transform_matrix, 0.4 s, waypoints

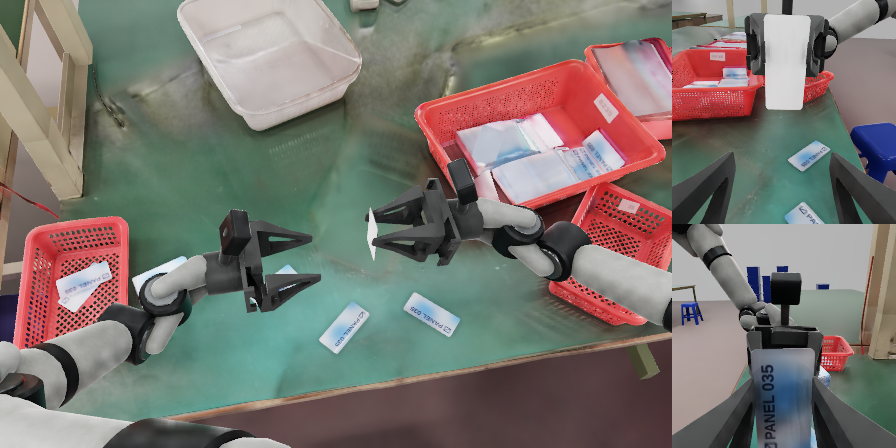R 399 -9 204, -3 99 13, 100 3 0, 34. L 396 85 158, 3 -100 -6, -100 -4 3, 59. Camera 24 112 850, 52 -9 -85, -17 -98 0
right matrix: 0.004 1.000 -0.029 0.399 -0.130 0.030 0.991 -0.009 0.992 0.000 0.130 0.204; gripper: 0.034
left matrix: 0.035 -0.999 0.035 0.396 -0.063 -0.037 -0.997 0.085 0.997 0.033 -0.064 0.158; gripper: 0.059

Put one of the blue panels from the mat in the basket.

right matrix: 0.165 0.977 0.134 0.399 0.252 -0.173 0.952 -0.136 0.954 -0.124 -0.275 0.178; gripper: 0.000
left matrix: 0.167 -0.977 0.133 0.413 -0.431 -0.194 -0.881 0.112 0.887 0.090 -0.453 0.135; gripper: 0.060
